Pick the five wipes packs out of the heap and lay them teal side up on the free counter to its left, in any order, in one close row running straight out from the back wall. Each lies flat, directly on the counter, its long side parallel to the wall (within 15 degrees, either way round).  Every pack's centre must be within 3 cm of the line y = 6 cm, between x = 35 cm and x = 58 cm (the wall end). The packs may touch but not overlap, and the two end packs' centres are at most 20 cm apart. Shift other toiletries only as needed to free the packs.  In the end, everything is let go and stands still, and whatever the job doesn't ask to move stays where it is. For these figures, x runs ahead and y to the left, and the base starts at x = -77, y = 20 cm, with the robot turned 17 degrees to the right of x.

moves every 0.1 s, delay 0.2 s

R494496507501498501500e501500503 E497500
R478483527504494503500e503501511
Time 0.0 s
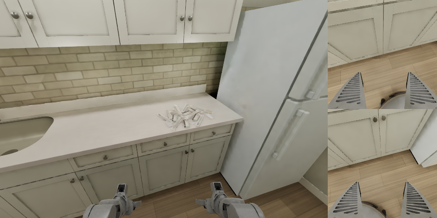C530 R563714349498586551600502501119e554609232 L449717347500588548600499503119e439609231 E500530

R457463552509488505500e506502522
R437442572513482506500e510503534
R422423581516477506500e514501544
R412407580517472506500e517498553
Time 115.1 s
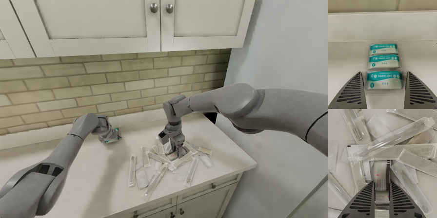C530 R519661392509599506446500584039e555547319 L409661424482580557595500530115e412577294 E500530

R500501500500500500495
R500500501500500500505
hold
hold
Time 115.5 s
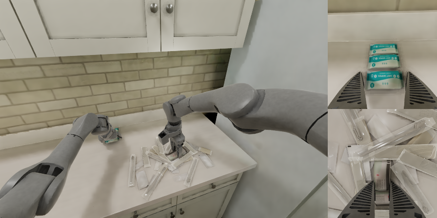C530 R519661392509599506446500584039e555548319 L409661424482580557595500530115e412577294 E500530

hold
hold
R500499500 L500498500
R500497500 L500496500
R500494500 L500495499
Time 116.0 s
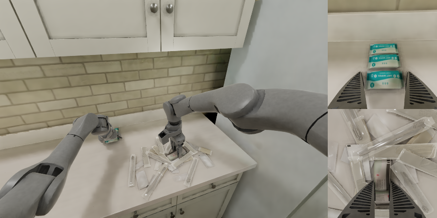C530 R519661392509599506446500584039e556547319 L409661424482580557595500530115e412577294 E500530

R500491502 L500495499
R500489503 L501493499
R500488502 L501490499
R500484502 L501486500
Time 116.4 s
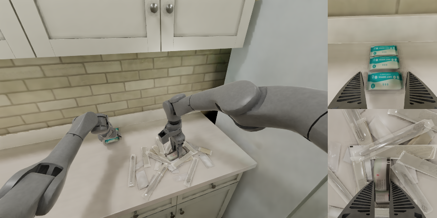C530 R519659391509599506445500583039e556545320 L409659424481580557595501530115e412577294 E500530

R500482503 L501484500
R500476503 L501477501
R500472502 L502471501
R497470501501500505500 L508469497503502496500
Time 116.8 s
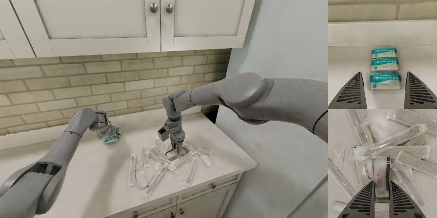C530 R518653391509599506445500583039e559539321 L408652423481580557595501531115e411577293 E500530

R493472500500498510500 L513472492506505491500
R489472498500497514500 L516478480508507489500e473510462
R483472495500497517500e536471498 L519480473509508488500e469509453
R482472493500496518500e536476495 L514480470509507488500
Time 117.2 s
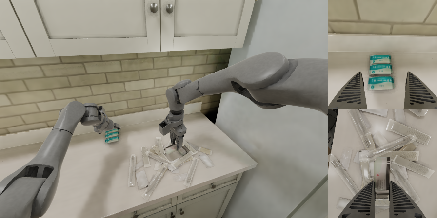C530 R515643389497600505443494582039e567529321 L415639421494576564596487524115e406579286 E500530

R484472495500496517500 L518482470509508487500
R482473493499496517500 L522483470509508487500
R481473492499496518500 L523482470509508487500
R481473492500496518500 L524482470509508487500e484498453
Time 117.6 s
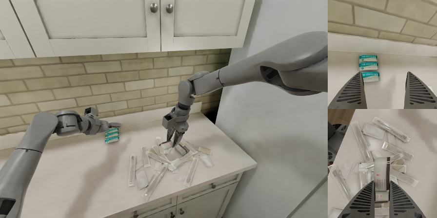C530 R507633386473596503441481578039e581523319 L422628411515565575594467510115e397582267 E500530

R481473492500497518500 L523482470509508486500e487497454
R481473492499497518500 L519482470509508487500
R481474491499496518500 L522482470509508486500
R482477491499496518500 L522483471509507487500
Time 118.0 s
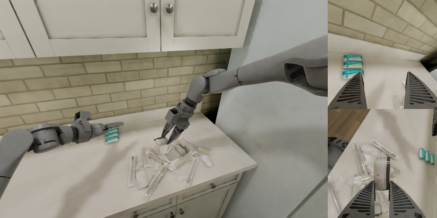C530 R499622382450587501443467575039e591524316 L431617400536548580585448493115e393583250 E500530

R482477491499496518500 L521482472509507486500
R482477491499496518500 L521480472509508486500
R481477491498496517500 L520480473509507486500
R482477491498497517500 L520479473509507486500
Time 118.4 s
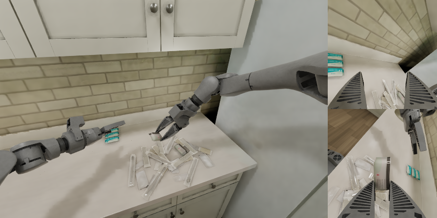C530 R491612377430572496448453571039e596530314 L441607389553527581572435475115e394585237 E500530

R482478490499496517500 L520478473510507486500
R482478490499496518500 L519478474510507486500
R482478490498496518500 L518478474509507486500
R482479489498496517500 L518478475509507486500
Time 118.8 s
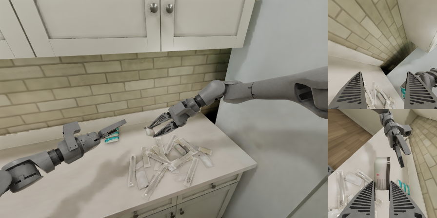C530 R483601374415553490456442569039e596539313 L450596378565504576554427458115e397587229 E500530

R482480488499496517500 L518478475510507486500
R481480488499496517500 L518477475510507486500
R482481488498495517500 L518477476509506486500
R481482489498495516500 L517478483509506487500
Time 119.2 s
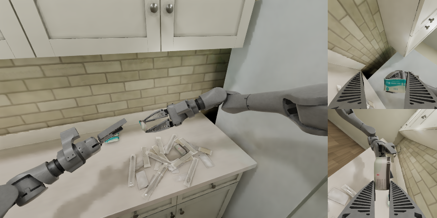C530 R476590370406530485468434567039e591551313 L458585367571479567533426442115e401591226 E500530

R481486489499496514500 L517479489508506488500
R482490491499498508500 L513481498505503493500
R485492493 L511484504
R489493496 L510488505
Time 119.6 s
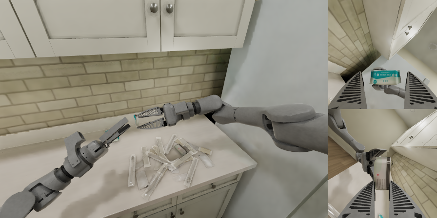C530 R469583366403512479477429567039e583560313 L466578361572462558517428432115e404594227 E500530

R492492499e504498500 L508490504
R496496501e502502499 L504494503
R500501502 L501496501
R501504500 L500498501
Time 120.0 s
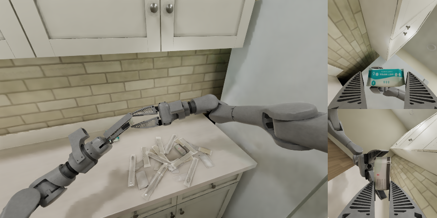C530 R465579365403511479478429567039e583560313 L469574362572462558518429432115e406595228 E500530

R500502501
hold
hold
hold
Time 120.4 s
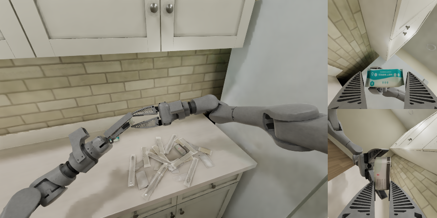C530 R465580365403511479477429567039e583560312 L469574362572462558517429432115e406595228 E500530

hold
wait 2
L500500500500500500495
L500500500500500500495
L500500500500500500490
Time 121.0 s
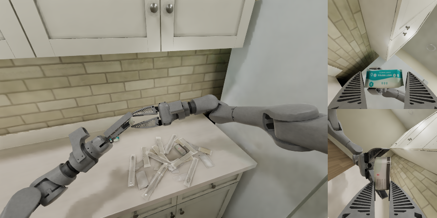C530 R465580365403512479477429567039e583560312 L469574362572462558517429432114e406595228 E500530

L500500500500500500490
L500500501500500500490
L500501501500500500490
L500500500500500500490
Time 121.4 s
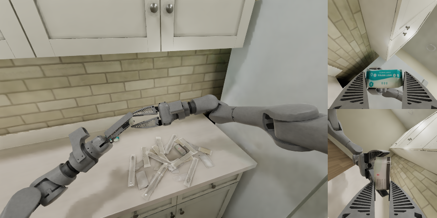C530 R465580365403512479477429567039e583560312 L469574362572462558517429432098e406595228 E500530

L500500500500500500490
L500500500500500500490
L500500500500500500495
L500500500500500500495
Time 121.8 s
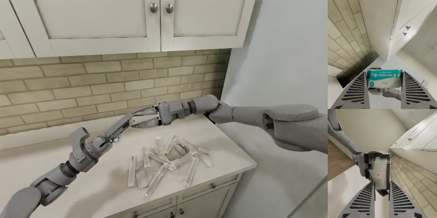C530 R465580365403511479477429567039e583560313 L469574363572462558517429432094e406595228 E500530

L500500500500500500495
L500500500500500500505
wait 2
R500500500500500500519
R500500500500500500519
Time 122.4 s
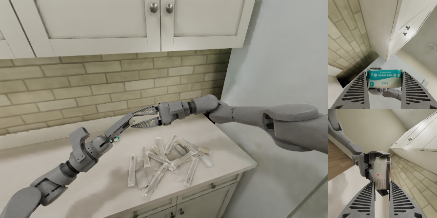C530 R465580365403511479477429567039e583560313 L469574363572462558517429432094e406595228 E500530

R500500500500500500512
hold
hold
hold
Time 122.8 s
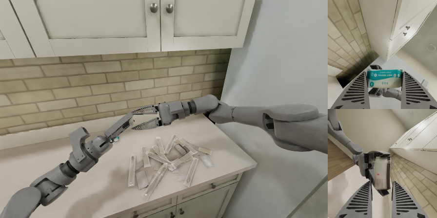C530 R465580365403512479477429567056e583560312 L469574363572462558517429432094e406595228 E500530

hold
R501499501 L499500500
R502498501 L498499500
R509492503 L494494498
R516487505 L490489496
R520482508 L488488496
R520480508 L487488496
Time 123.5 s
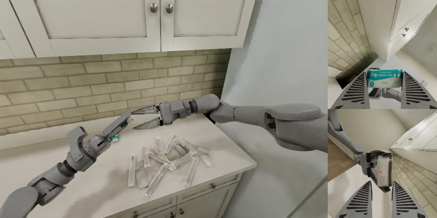C530 R468579365403512479477430567056e585559312 L466571362571461558517429432094e405595228 E500530

R512486506 L493494498
R504493503
R501496501 L501502500
R500496501 L501502500
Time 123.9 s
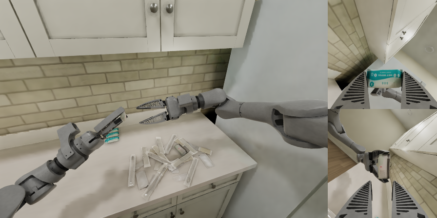C530 R473575367403512479477430567056e587558312 L463567361571461558517429432094e403593227 E500530

R500497501 L501502500
R500497501
R500497501
hold
hold
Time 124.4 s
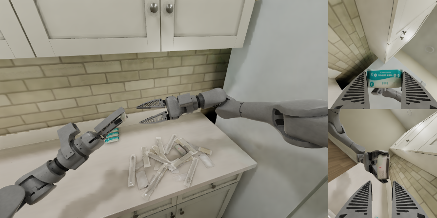C530 R473574367403512479477429567056e588557312 L463567361572461558517429432094e403593226 E500530

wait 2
L501502502499500501500e500500501
L502508508498499502500e500501502
L504514515496498504500e501502505
L505523522494496506500e502503508
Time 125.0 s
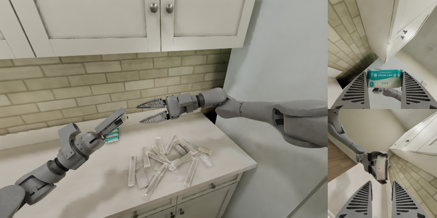C530 R473574367403512479477429567056e587557312 L464569361572463559518428433094e403593227 E500530

L507530527492496507500e502504511
L508536532491495509500e503505514
L506542536489494511500e503505517
L504547537488494512500e504505518
